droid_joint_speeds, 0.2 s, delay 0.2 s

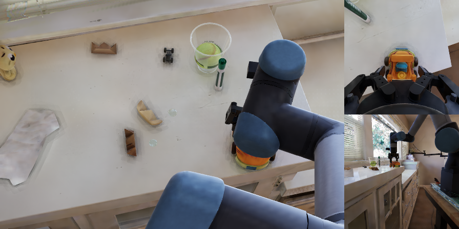R joints -233 -66 109 -133 -90 -13, 445 -366 53, 0 0 -100, -64 -77 0, 85. Camera 162 25 1004, 39 -24 -89, -52 -86 0

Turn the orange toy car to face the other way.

[-0.01, 0.00, 0.00, 0.02, 0.01, 0.02, 0.47]
